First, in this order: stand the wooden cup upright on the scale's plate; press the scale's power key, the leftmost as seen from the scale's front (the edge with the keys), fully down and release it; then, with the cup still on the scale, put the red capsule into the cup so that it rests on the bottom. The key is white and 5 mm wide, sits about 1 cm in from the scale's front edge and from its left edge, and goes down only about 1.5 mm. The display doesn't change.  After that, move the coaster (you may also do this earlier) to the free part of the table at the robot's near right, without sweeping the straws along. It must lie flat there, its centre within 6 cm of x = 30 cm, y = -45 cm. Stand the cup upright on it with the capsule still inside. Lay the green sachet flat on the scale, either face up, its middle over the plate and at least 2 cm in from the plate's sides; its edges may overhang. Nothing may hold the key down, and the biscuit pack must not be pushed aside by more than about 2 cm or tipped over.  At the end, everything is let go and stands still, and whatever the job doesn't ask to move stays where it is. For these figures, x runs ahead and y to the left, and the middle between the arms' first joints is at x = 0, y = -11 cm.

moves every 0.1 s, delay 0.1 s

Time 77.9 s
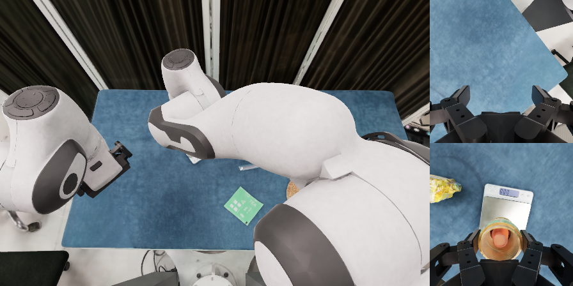C567 R481689346501600500429500429054e536566259 L432658296495600496431493428085e426549188

R498501503
R498501503
R498501503
R498501503
R498501503
R499501502
R499501502
R499501502
R512496495
R524491488
R532488483
R542487476
R547488470
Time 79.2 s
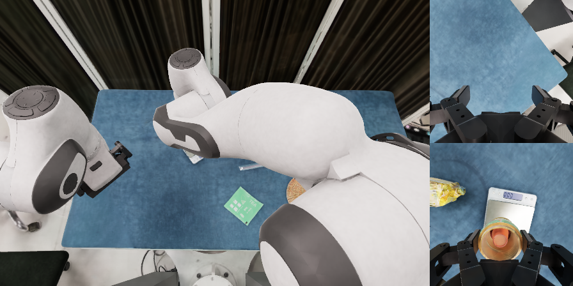C567 R487688345500600500429500430054e538564257 L432658296495600496431493428085e426549188

R549490466
R550492463
R550493462
R550493462
R550493463
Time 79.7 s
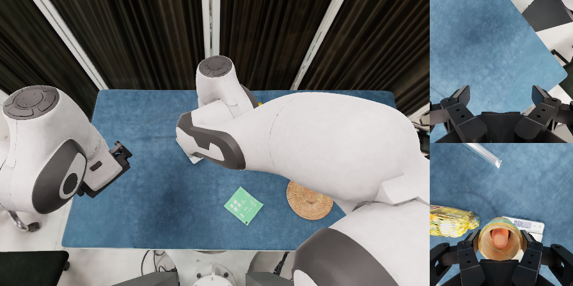C567 R503688337500600499429499430054e544558249 L432658296495600496431493428085e426549188

R550493464
R550493465
R550493465
R550494465
R550494465
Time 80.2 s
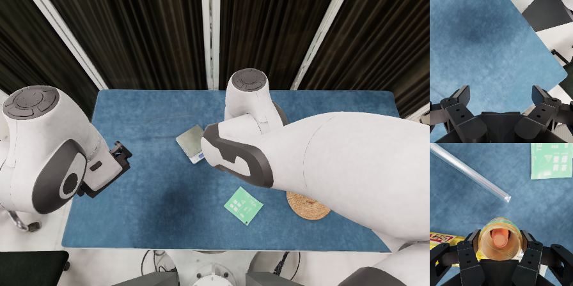C567 R520687328500600499429499430054e549553240 L432658296495600496431493428085e426549188

R549494465
R549493465
R548493465
R548493466
R548494466
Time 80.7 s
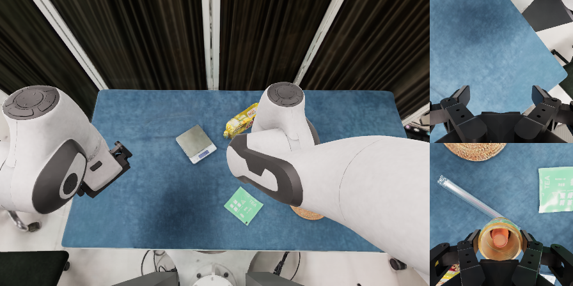C567 R539687319500600499429499430054e552549231 L433658296495600496431493428085e426549188

R547494466
R546495466
R545495466
R545495466
R545495466
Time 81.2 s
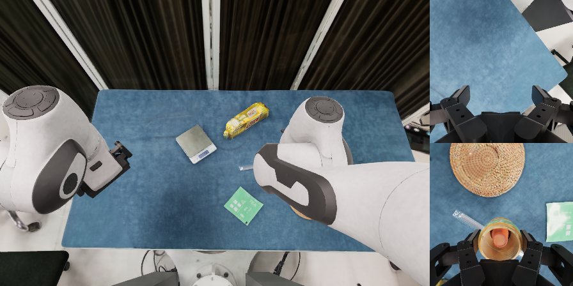C567 R554687311500600499429499430054e555548224 L432658296495600496431493428085e426549188

R544495467
R544495467
R542503468
R540510469
R537516470
